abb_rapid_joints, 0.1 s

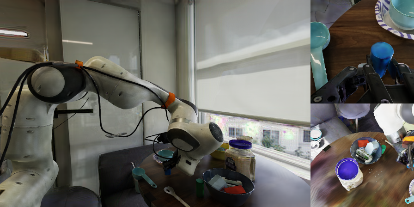R joints -16 8 1 -119 44 100 53, 512 50 49, -9 76 -65, 100 9 -3, 29. Camera 156 -548 397, 44 90 -6, 90 -44 -2
MoveAbsJ [-15.6,7.8,0.9,-119.0,44.4,99.8,53.2], vmax, fine, tool0;
g_MoveTo 28.7;

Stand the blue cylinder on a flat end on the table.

MoveAbsJ [-17.2,5.8,0.2,-124.5,50.8,98.6,48.4], vmax, fine, tool0;
g_MoveTo 0.2;
